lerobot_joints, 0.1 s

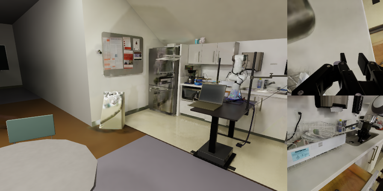R joints 0 -9 10 -150 25 146 -80, 442 101 89, 8 22 -97, -92 38 1, 28. Camera -3007 -694 587, 71 67 -23, 69 -73 0
{"j1.pos": -0.4, "j2.pos": -8.7, "j3.pos": 9.9, "j4.pos": -150.2, "j5.pos": 25.2, "j6.pos": 146.4, "j7.pos": -79.7, "grip.pos": 31}

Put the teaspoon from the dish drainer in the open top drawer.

{"j1.pos": -3.6, "j2.pos": 6.0, "j3.pos": 4.2, "j4.pos": -133.4, "j5.pos": 31.1, "j6.pos": 140.2, "j7.pos": -101.1, "grip.pos": 47}
